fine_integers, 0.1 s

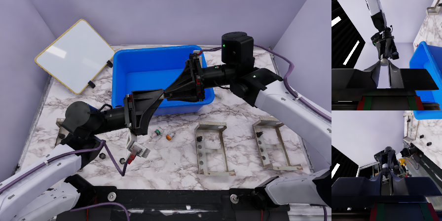R 242 18 314, -9 98 -19, -25 -20 -95, 20. L 229 48 309, 17 -97 17, 13 -14 -98, 23. Camera -24 32 715, 47 0 -89, 1 -100 1
24202,1755,31425,-17585,1623,2625,2049,22871,4775,30935,-624,19052,-22310,2314

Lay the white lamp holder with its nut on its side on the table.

23827,1479,30207,-17235,5438,5798,0,22384,4687,29871,2972,17024,-19744,1660
